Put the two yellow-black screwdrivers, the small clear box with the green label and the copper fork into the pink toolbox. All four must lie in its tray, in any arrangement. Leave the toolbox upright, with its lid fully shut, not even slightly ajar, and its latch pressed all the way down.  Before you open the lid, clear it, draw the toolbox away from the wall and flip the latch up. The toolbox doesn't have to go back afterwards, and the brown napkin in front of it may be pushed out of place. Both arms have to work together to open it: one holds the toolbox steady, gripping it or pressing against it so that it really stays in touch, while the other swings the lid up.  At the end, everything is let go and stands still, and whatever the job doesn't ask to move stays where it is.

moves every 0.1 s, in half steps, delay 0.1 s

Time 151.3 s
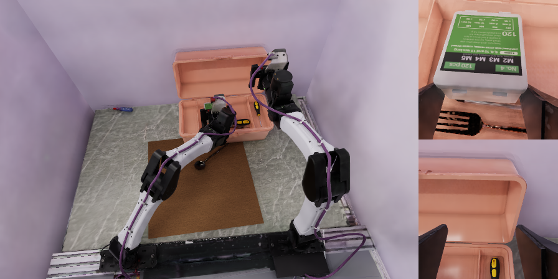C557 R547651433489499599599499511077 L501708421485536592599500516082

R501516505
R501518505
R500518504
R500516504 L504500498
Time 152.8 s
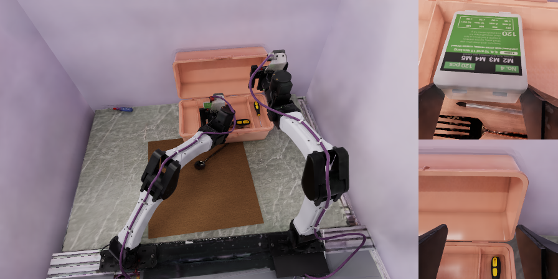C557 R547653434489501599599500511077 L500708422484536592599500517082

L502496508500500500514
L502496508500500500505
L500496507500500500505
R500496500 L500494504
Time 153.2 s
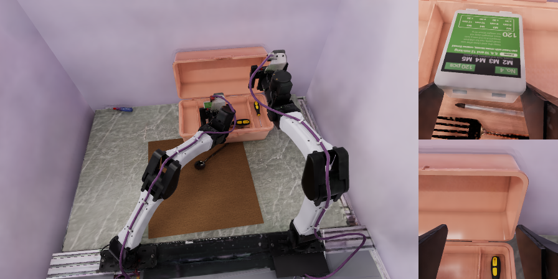C557 R547653434489501599599500511077 L500708422484537592599500517085

L500492504
L501492503
L503486488
L505480473
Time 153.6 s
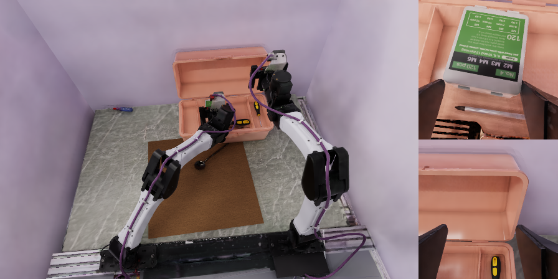C557 R547653434489501599599500511077 L500707423484537592599500517085

L505466452
L505454433
R472486504 L500432421
R444476508 L503408416509498493500
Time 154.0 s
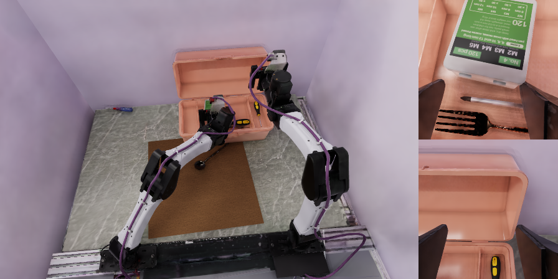C557 R547653434490501599599500510077 L499710419484540590599504516085

R420466513 L501402417511498490500
R424466511 L498422436510496492500
R424470511 L489440436508494486500
R433474511 L485456428507494481500
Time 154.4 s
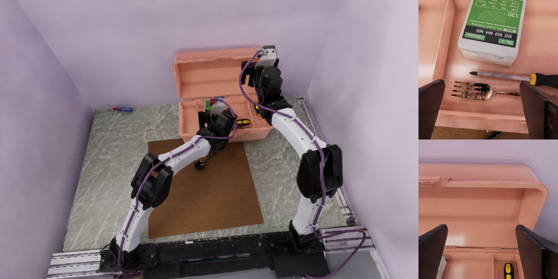C557 R537649435489500599599500511077 L500699409486538591599501515085

R421470516 L480466409505494475500
R431478510 L491454429510496476500
R427480510 L498444433515496467500
R434482514 L496450437515496463500
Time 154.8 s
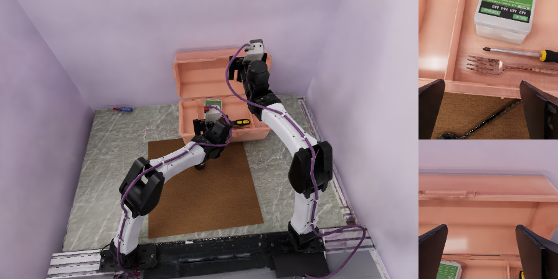C557 R527645437489499599599500511077 L496699399487541590599497516085

R433476518 L488468430514496462500
R435482512 L493470438512498465500
R449496516 L501466447513498463500
R467504520 L505468452513500466500
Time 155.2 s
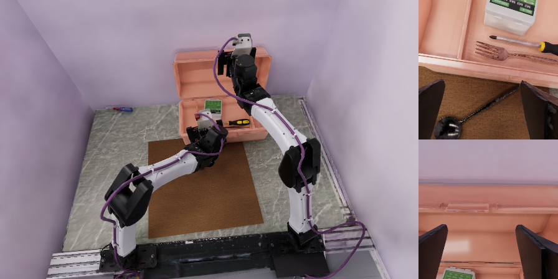C557 R517641439489499599599500511077 L493697391489540591597485518085

R478506524 L504474451511500469500
R481508521 L503476455509502473500
R481504517 L506474462508502475500
R480500514 L506476466509502477500
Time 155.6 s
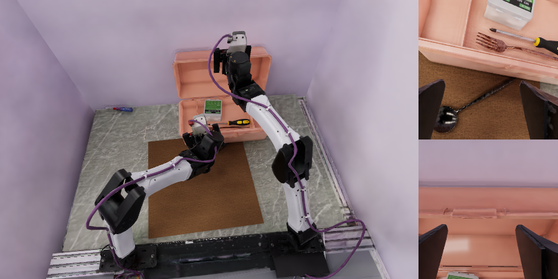C557 R515642443491500600600500509077 L492696385492539592595475518085

R481496512 L505478468507502481500
R479498511 L504482465507502481500
R479500511 L504482465506502482500
R483502506 L504482470505502484500
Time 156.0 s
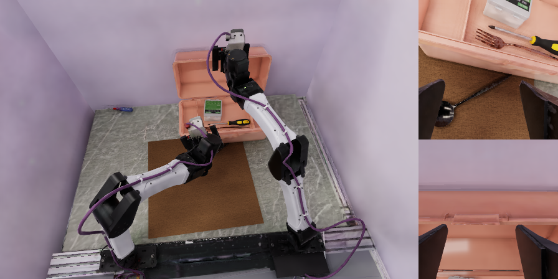C557 R513641445491500600600500509077 L491696383494538592593469518085

R485502502 L507480476505502487500
R487500499 L507482484506502490500
R487496499 L506486482505502491500
R485494498 L506486482505502491500
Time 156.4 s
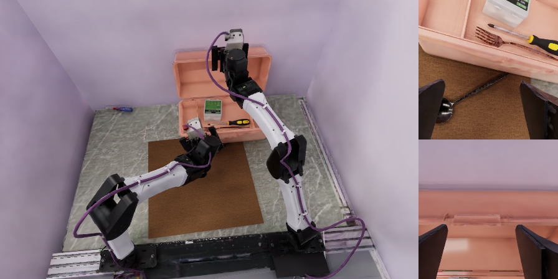C557 R513642446491501600600499509077 L491695382495538592592466518085

R487496499 L506488482505502491500
R488498497 L505486484504502493500
R490502497 L504486493504500493500
R494500499 L501492498
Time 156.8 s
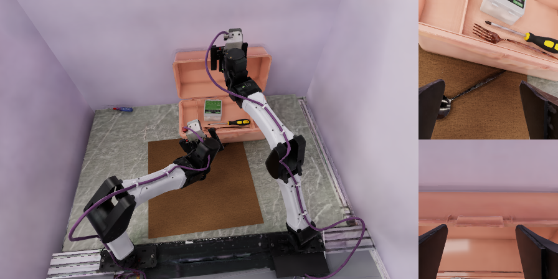C557 R512642446490500600600499510077 L492694380497536593592464517085

hold
L497506501
L497506501
L497504501
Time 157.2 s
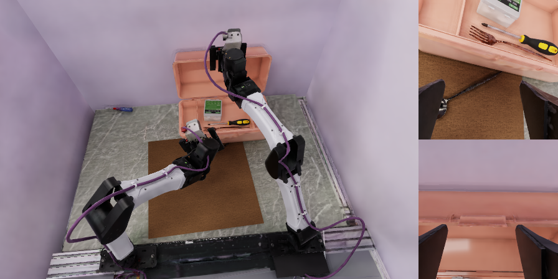C557 R511642446490500599599499510077 L492693379498535593591461517085

L497504501
L497504501
L497504501
L497504501
L497504501
L498504499
R500510512 L498504499
R498520522
R499526530
R501526526 L497504501
R501520522
R504508516
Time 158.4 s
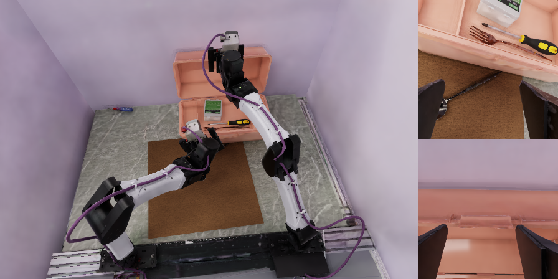C557 R509646449490501599599499510077 L492693379498535593591461517085

R505500515
R507504516
R507508520
R508512521
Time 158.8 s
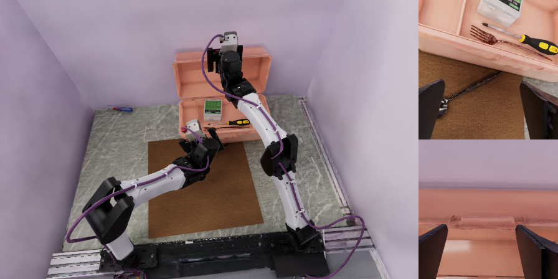C557 R509647451490501600600499510077 L492693379498536593591462517085

R509512520
R509512512
R508506510
R508500507
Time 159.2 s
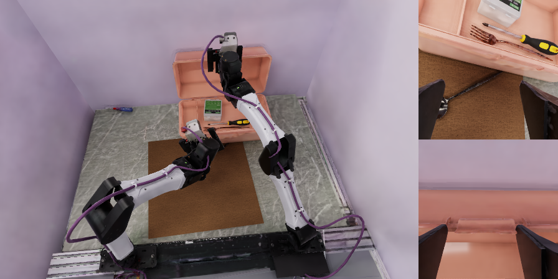C557 R509649452491501600600499509077 L492693379498536593591462517085

R508500507
R508500507
R506502506
R507502504
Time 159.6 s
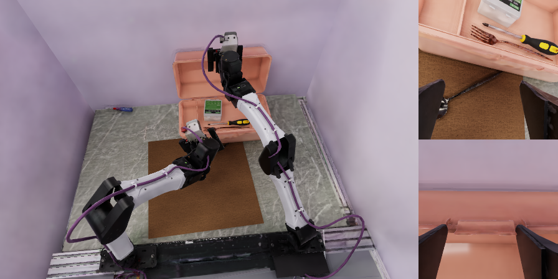C557 R509648453490500600600499510077 L492693379498536593591462517085

hold
hold
hold
hold
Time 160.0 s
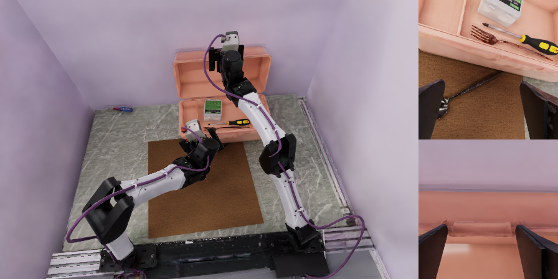C557 R510649453490500599599499510077 L492693379498536593591462517085

R498502499500502500473
R498502499500502500473
R498502499500502500480
R498502499500502500484
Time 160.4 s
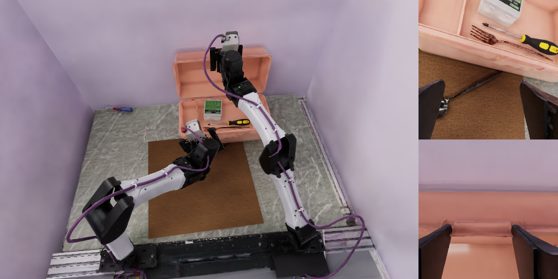C557 R510649453490500599599499510067 L492693379498536593591462517085

R498502499500500500484
R498502499500500500484
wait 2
R503504488
R505504475
R507508446 L501506503501500487500
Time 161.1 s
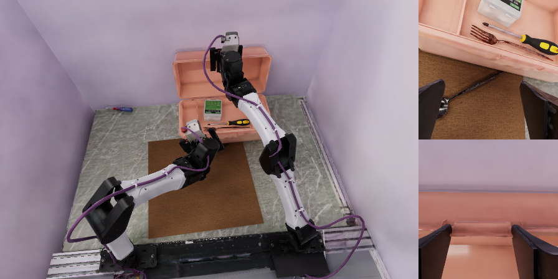C557 R510649453490499600600499510067 L492693379498536593591462517085

R512510421 L500512507503500472500
R509510433493502500490 L501512505503502472500
R511518430493502500490 L504508509504502465493
R510524432493502500490 L507494516508502458493
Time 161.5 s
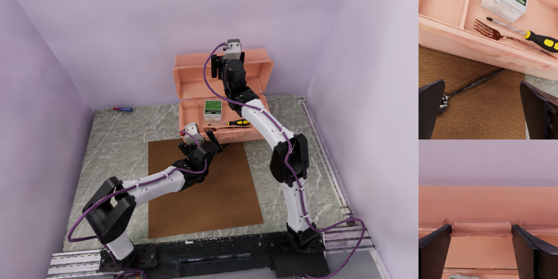C557 R511649444489498599599499511067 L491697379499537593589458518085

R512526421493502500490 L509490517509502457494
R512536417490502501490 L508492514509504454495
R511542418493502500490 L510488515510504452500
R511546423493502500490 L512486514511504453500
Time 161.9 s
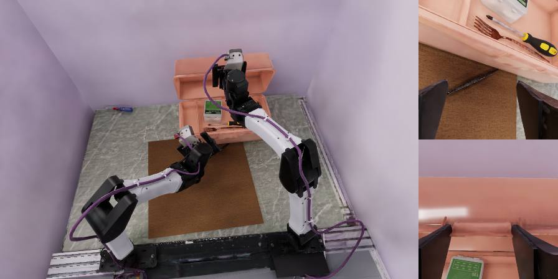C557 R512651432489498599599499511067 L491700380503536593582446518076

R510554424493504500490 L511486516512504452500
R510560429493502500490 L512484514511504451500
R510562432493504500490 L511488516510504452500
R508572435493502500490 L510492515510504452493
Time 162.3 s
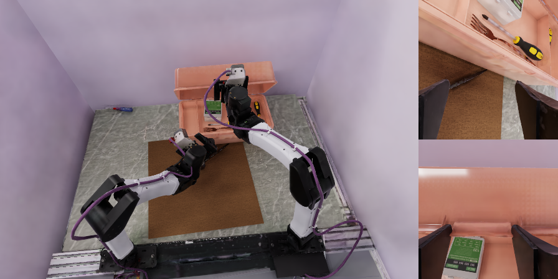C557 R513657420489498599599499511067 L490702381509533594571432517075

R509576438493502500490 L512494514510504452493
R508578444493504500490 L511494513510504455494
R507586449493502500490 L511490513511504453495
R507592453493502500490 L508486514511504453495
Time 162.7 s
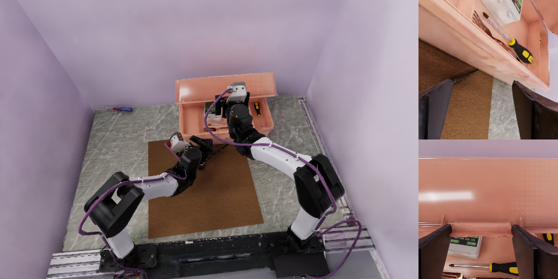C557 R514665409489499599599499511067 L490705382513530595558420517067

R507592457491502499490 L508484514511504453500
R505598464488504500490 L508484514511504453500
R505592468488504500490 L509484512512506452500
R506578474493504500490 L507484511511506453500
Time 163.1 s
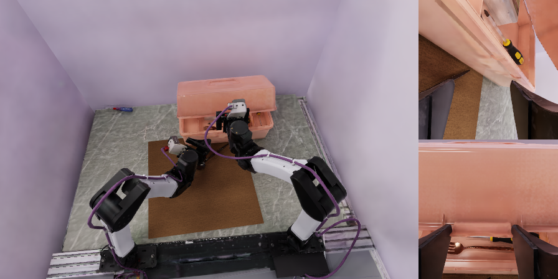C557 R515680402489504599599499511067 L490707384516525595544412516064

R504568481495504501490 L506484510513506454493
R503550490 L506480510512506456493
R502530497503504502490 L507476509513506459494
R503516499506504501490 L506474506513506463500
